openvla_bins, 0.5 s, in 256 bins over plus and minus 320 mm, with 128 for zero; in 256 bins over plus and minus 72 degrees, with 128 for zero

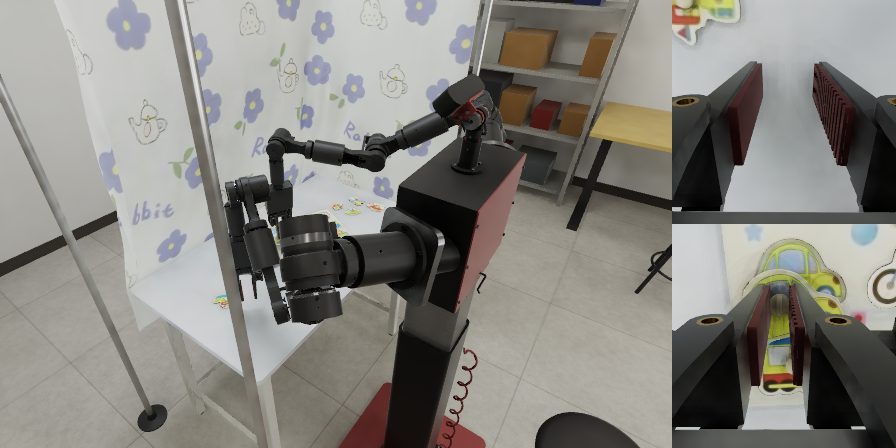R -205 37 1508, -4 75 65, 90 -26 36, 11. L -265 214 1227, 0 82 58, 97 -14 20, 31. Camera 931, 0 -83 -56

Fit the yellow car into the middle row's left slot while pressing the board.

129 124 134 129 145 142 0 128 128 128 128 128 128 96
